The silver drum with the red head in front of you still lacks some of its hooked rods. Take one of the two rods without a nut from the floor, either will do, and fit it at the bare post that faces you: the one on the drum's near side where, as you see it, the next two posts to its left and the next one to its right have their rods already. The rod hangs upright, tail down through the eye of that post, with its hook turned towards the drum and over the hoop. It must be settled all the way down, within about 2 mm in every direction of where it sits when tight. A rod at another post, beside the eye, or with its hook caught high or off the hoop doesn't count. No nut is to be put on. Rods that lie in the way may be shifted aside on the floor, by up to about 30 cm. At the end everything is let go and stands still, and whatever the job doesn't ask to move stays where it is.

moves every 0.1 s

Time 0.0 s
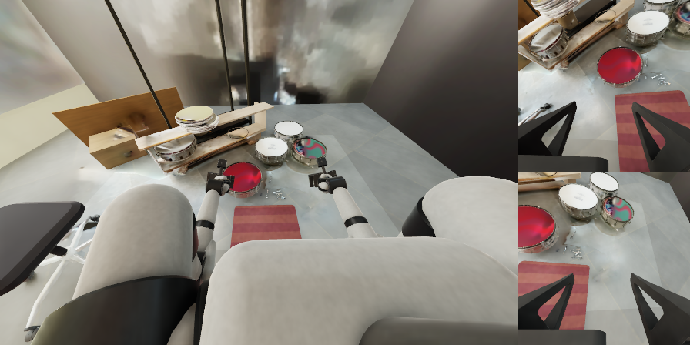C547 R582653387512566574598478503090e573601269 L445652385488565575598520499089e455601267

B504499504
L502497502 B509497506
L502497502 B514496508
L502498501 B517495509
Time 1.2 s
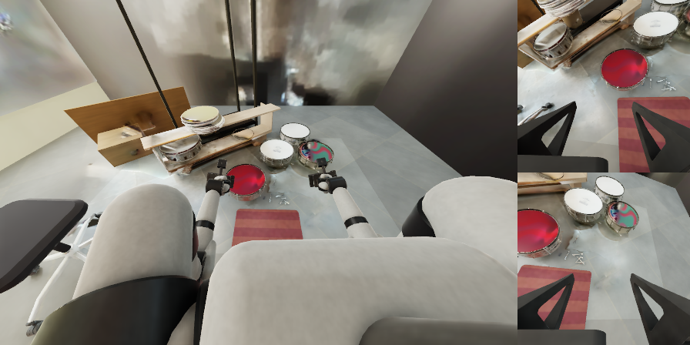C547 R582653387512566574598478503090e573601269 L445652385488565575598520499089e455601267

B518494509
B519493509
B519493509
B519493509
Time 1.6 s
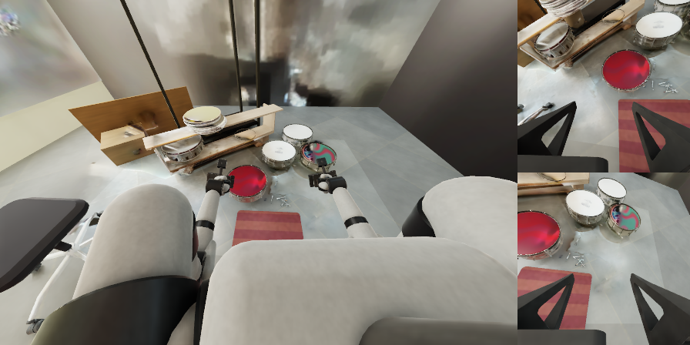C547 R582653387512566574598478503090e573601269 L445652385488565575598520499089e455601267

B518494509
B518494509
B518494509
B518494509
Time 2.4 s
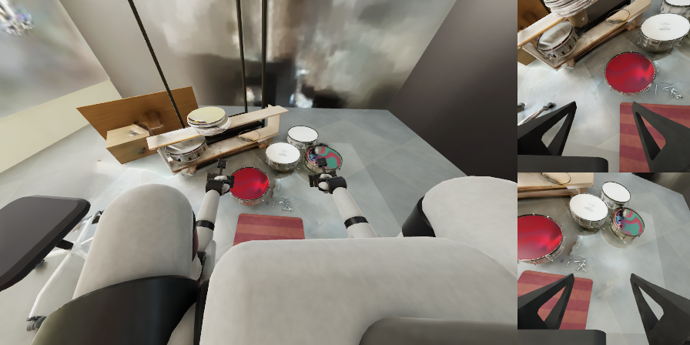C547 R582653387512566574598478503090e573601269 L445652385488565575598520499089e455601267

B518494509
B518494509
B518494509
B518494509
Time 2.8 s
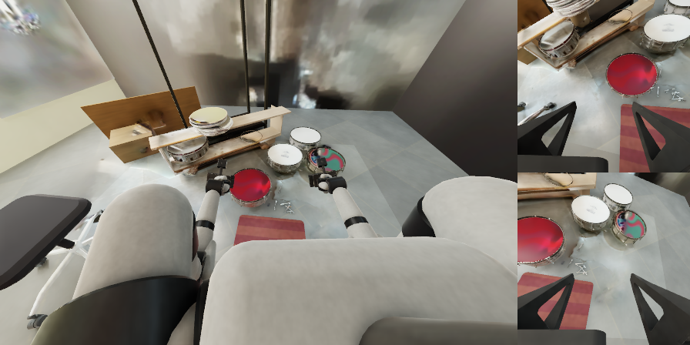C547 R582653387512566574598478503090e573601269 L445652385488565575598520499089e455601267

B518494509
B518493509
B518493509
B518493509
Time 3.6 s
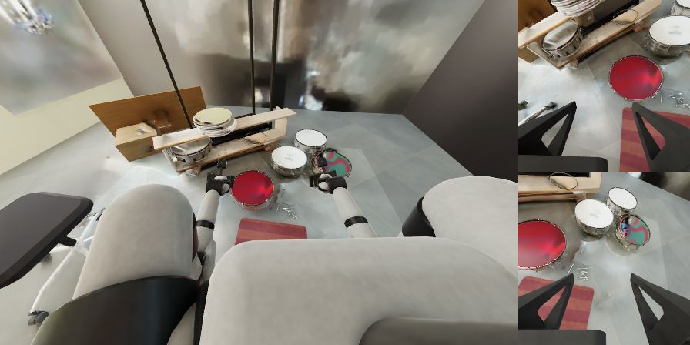C547 R582653387512566574598478503090e573601269 L445652385488565575598520499089e455601267

B518494509
B518494509
B518494508
B518494509
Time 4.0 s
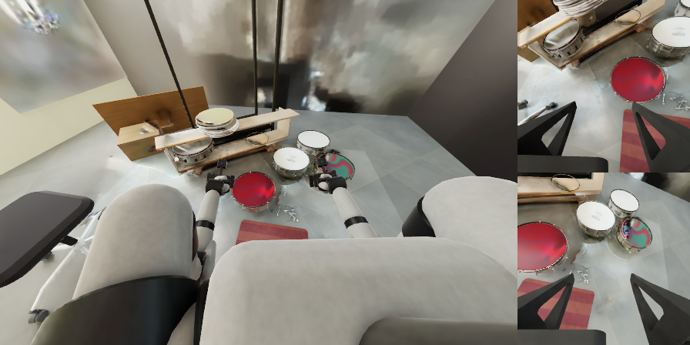C547 R582653387512566574598478503090e573601269 L445652385488565575598520499089e455601267

B518494509
B518493509
B518493509
B518493509
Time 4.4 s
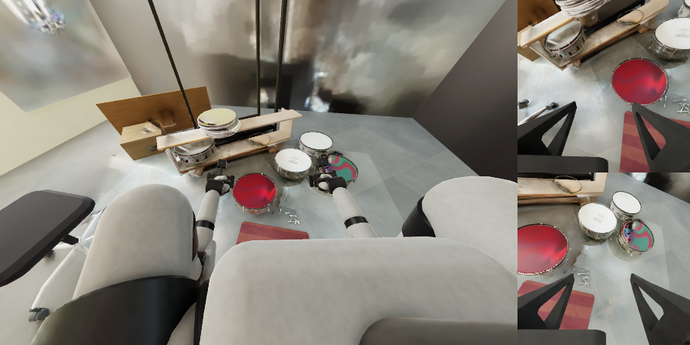C547 R582653387512566574598478503090e573601269 L445652385488565575598520499089e455601267

B519494509
B519494509
B518494509
B518494509
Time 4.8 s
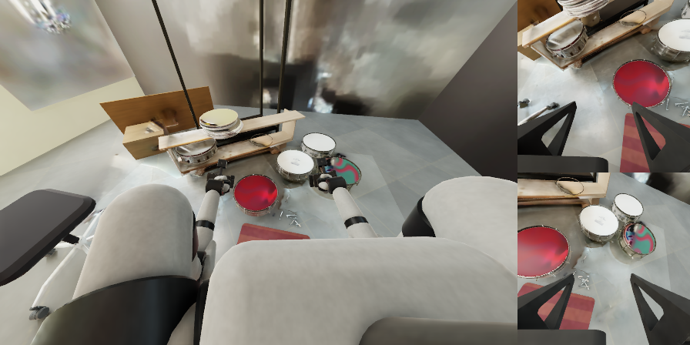C547 R582653387512566574598478503090e573601269 L445652385488565575598520499089e455601267

B518494509
B518494509
B518494509
B518493509
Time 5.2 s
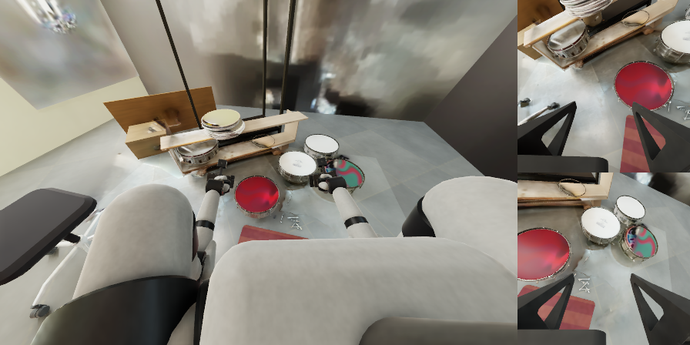C547 R582653387512566574598478503090e573601269 L445652385488565575598520499089e455601267

B518493509
B518493509
B518494509
B518494509
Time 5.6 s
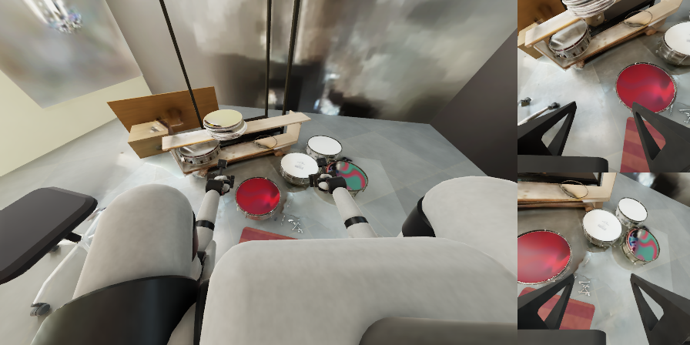C547 R582653387512566574598478503090e573601269 L445652385488565575598520499089e455601267

B518494509
B518494509
B518494509
B518494509
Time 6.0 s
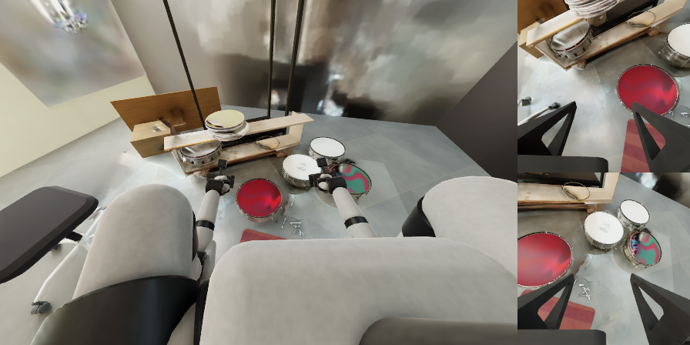C547 R582653387512566574598478503090e573601269 L445652385488565575598520499089e455601267

B518493509
B518493509
B518493509
B518494509
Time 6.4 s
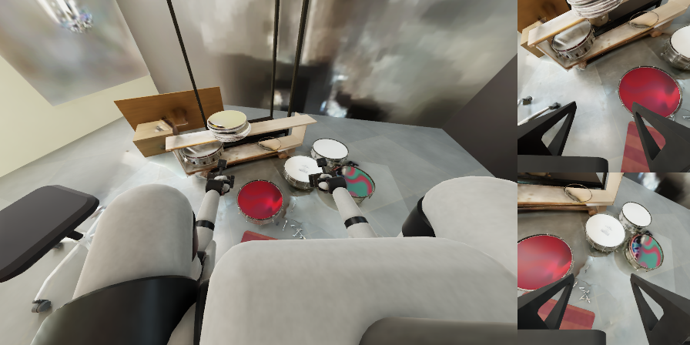C547 R582653387512566574598478503090e573601269 L445652385488565575598520499089e455601267

B518494509
B513495506
B509497503
hold
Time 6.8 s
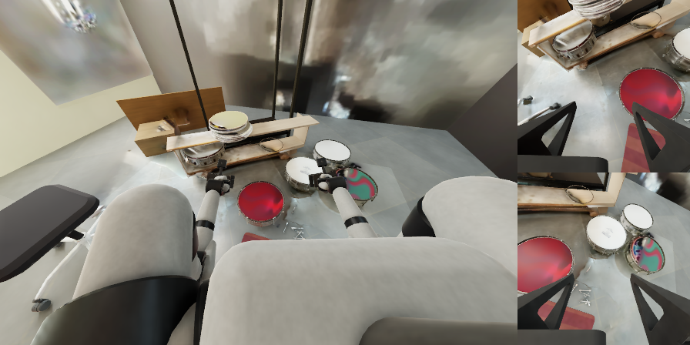C547 R582653387512566574598478503090e573601269 L445652385488565575598520499089e455601267

hold
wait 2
R500507500e500507500 L500507500e500507500
R500514500e500514500 L500514500e500514500
R500519500e500520500 L500519500e500520500
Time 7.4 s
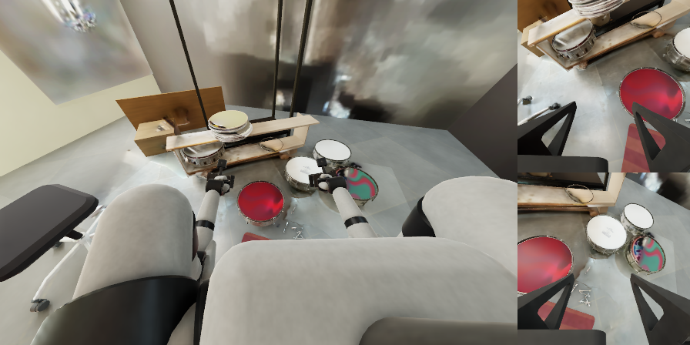C547 R582653387512566574598478503090e573601269 L445652385488565575598520499089e455601267

R500521500e500522500 L500522500e500522500
R500522500e500522500 L500522500e500522500
R500522500e500522500 L500522500e500522500
R500522500e500522500 L500522500e500522500
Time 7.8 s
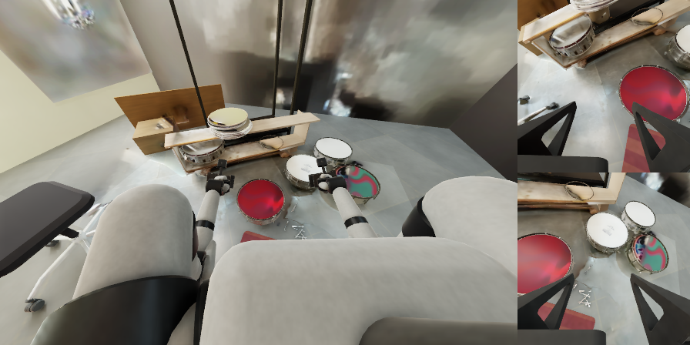C547 R582653387512566574598478503090e573601269 L445652385488565575598520499089e455601267

R500523500e500522500 L500522500e500522500
R500522500e500522500 L500522500e500522500
R500522500e500522500 L500521500e500521500
R500522499e500522500 L500521500e500522500
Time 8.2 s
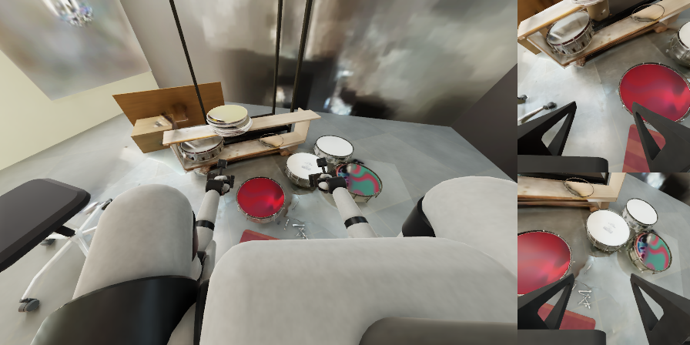C547 R582653387512566574598478503090e573601269 L445652385488565575598520499089e455601267

R500522500e500522500 L500521500e500522500
R500523500e500522500 L500521501e500522500
R500522500e500522500 L500521500e500522500
R500522499e500522500 L500522500e500522500
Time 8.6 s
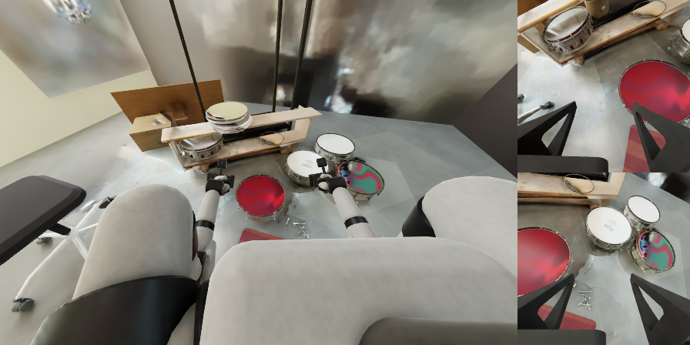C547 R582653387512566574598478503090e573601269 L445652385488565575598520499089e455601267

R500522499e500522500 L500522500e500522500
R500522500e500522500 L500522500e500522500
R500522500e500522500 L500522500e500522500
R500522500e500522500 L500522500e500522500
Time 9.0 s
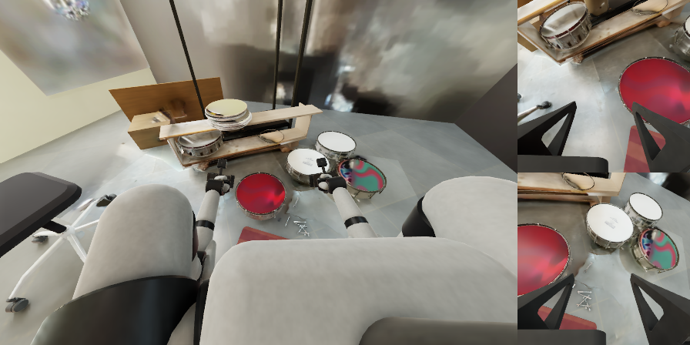C547 R582653387512566574598478503090e573601269 L445652385488565575598520499089e455601267

R500522500e500522500 L500522500e500522500
R500522500e500522500 L500522500e500522500
R500522500e500522500 L500522500e500522500
R500522500e500522500 L500522500e500522500
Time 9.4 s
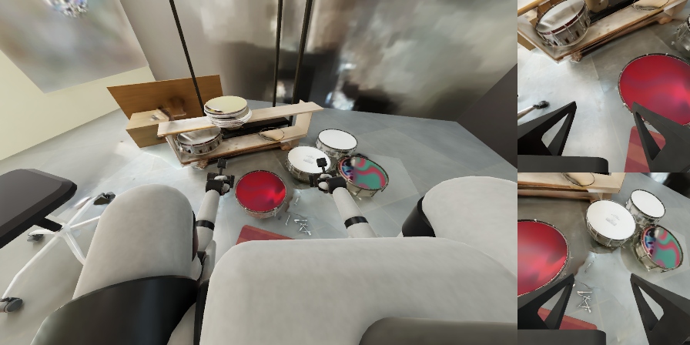C547 R582653387512566574598478503090e573601269 L445652385488565575598520499089e455601267

R500522500e500522500 L500522500e500522500
R499522500e500522500 L500523499e500522500
R500522500e500522500 L500523499e500522500
R500522500e500522500 L500522500e500522500
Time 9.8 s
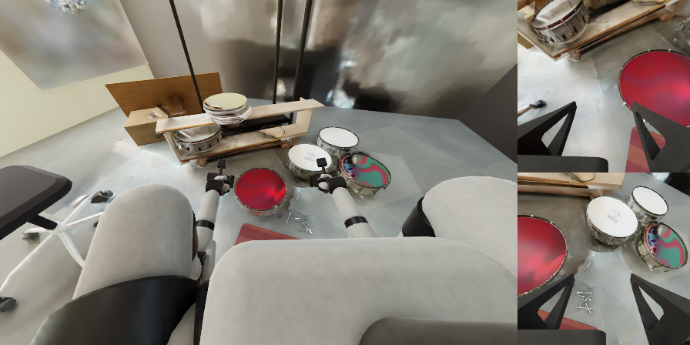C547 R582653387512566574598478503090e573601269 L445652385488565575598520499089e455601267

R500522500e500522500 L500521500e500521500
R500522500e500522500 L500522500e500522500
R500522500e500522500 L500522500e500522500
R500523499e500522500 L500522500e500522500
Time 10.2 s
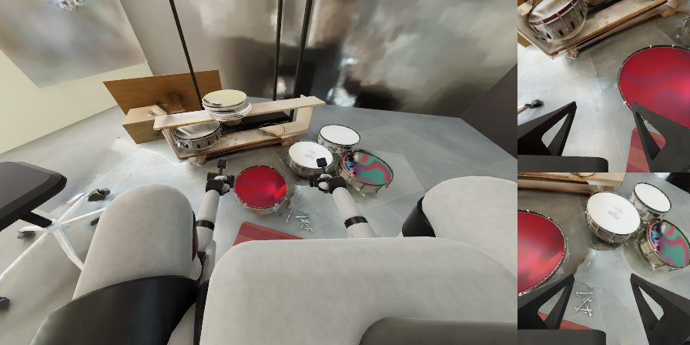C547 R582653387512566574598478503090e573601269 L445652385488565575598520499089e455601267

R500523499e500522500 L500522500e500522500
R500522500e500522500 L500522500e500522500
R500522500e500522500 L500522500e500522500
R500522500e500522500 L500522500e500522500
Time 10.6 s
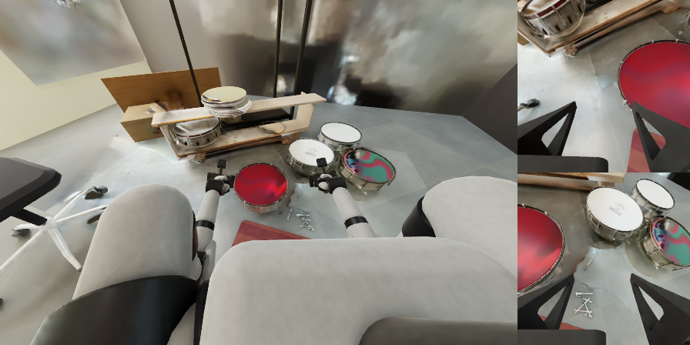C547 R582653387512566574598478503090e573601269 L445652385488565575598520499089e455601267

R500522500e500522500 L500522500e500522500
R500522500e500522500 L500522500e500522500
R500522500e500522500 L500522500e500522500
R500522500e500522500 L500522500e500522500
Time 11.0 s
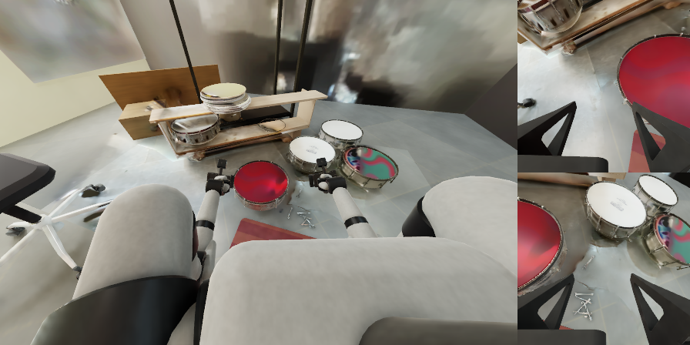C547 R582653387512566574598478503090e573601269 L445652385488565575598520499089e455601267

R500522500e500521500 L500522500e500522500
R500522500e500521500 L500522500e500522500
R500516500e500516500 L500516500e500516500
R500510500e500510500 L500510500e500510500
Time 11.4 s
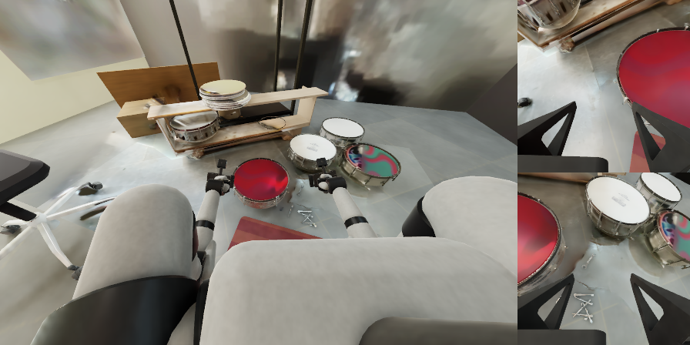C547 R582653387512566574598478503090e573601269 L445652385488565575598520499089e455601267

R500505500e500506500 L500504500e500506500
R500504501e500505500 L500504500e500505500
R500505500e501506500 L500503501e500506500
R500505500e501507500 L500503501e499507500
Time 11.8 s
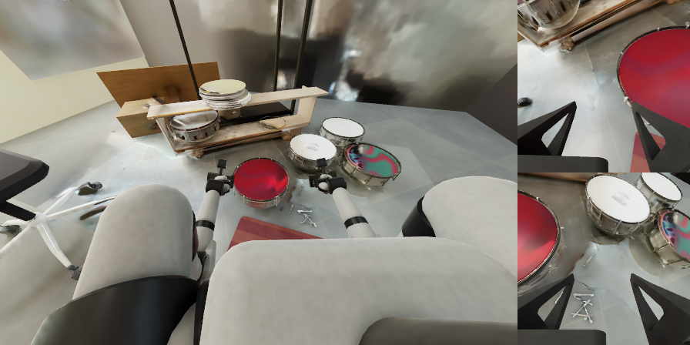C547 R582654387513566574597478503090e573601269 L445652385487565575598520499089e455601267

R500505500e501507500 L500505500e499506500
R500503500e500505500 L500504501e500505500
R500504500e500505500 L500503501e500505500
R500504500e501506500 L500503501e499506500
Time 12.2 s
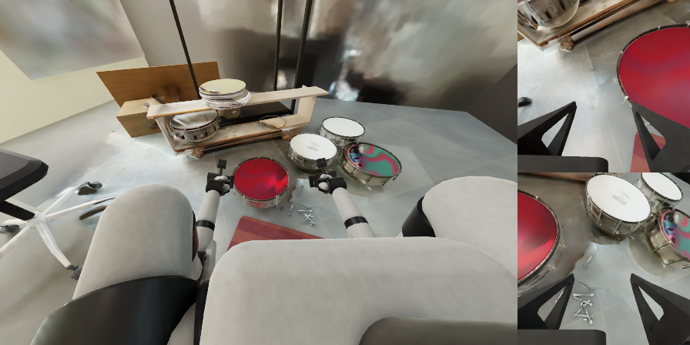C547 R582654387513566574597478503090e573601269 L445652385487565575598520499089e455601267

R500504501e501507500 L500503501e499507500
R500505500e501506500 L500505500e499507500
R499504500e500505500 L501504500e500505500
R500504500e500505500 L500503501e500505500
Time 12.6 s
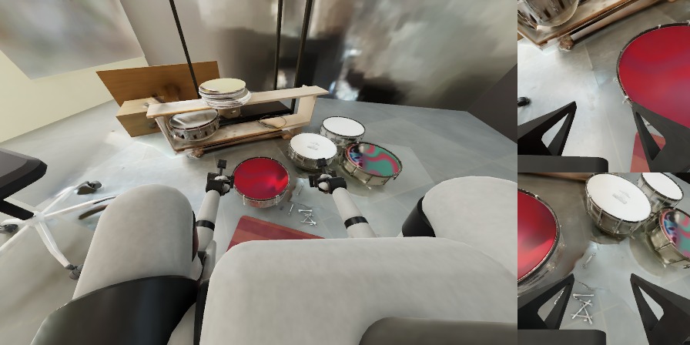C547 R582654387513566574597478503090e573601269 L445652385487565575598520499089e455601267

R500503500e501505500 L500502501e499505500
R500503500e501505500 Le499505500
R500503500e501505500 Le499505500
R499503500e501505500 Le499505500
R499502500e501505500 Le499505500
Re501505500 Le499505500
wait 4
R500503497499499500480 L504501497500503499500
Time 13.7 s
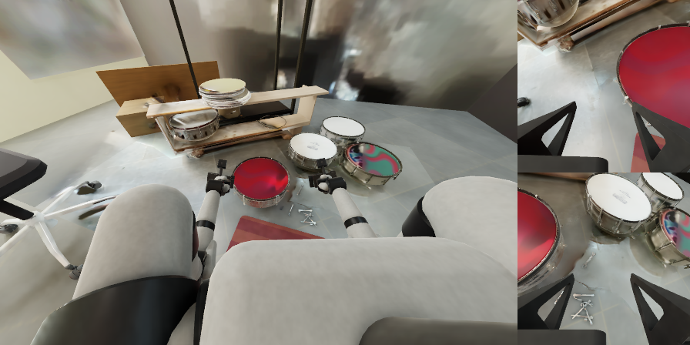C547 R582654387512566574597478503084e573601269 L445652385488564576598520498089e454601266

R500505494497497501480 L508501494500506499500
R499512484493493502491 L518501486499513497500
R500517475489490502500 L526502479499520495500
R499523466486486502500 L532504472498525494500
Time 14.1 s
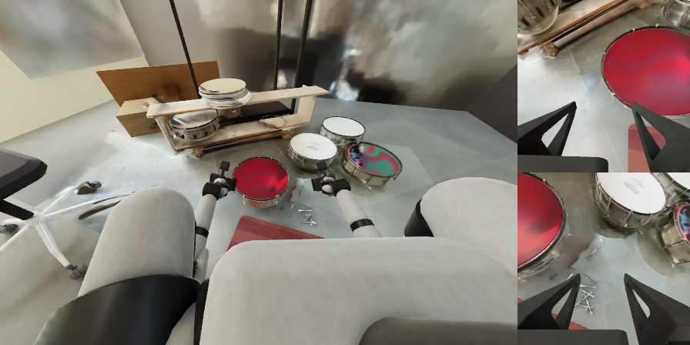C547 R581657382505571570597481513069e577601267 L452651382504564576597515482089e450601262

R498525461484484503500 L534505468498528494500
R500526458482483503500 L538503467498530494500
R500526459482483503500 L537503467498529494500
R500521465485485503500 L533502470498526494500
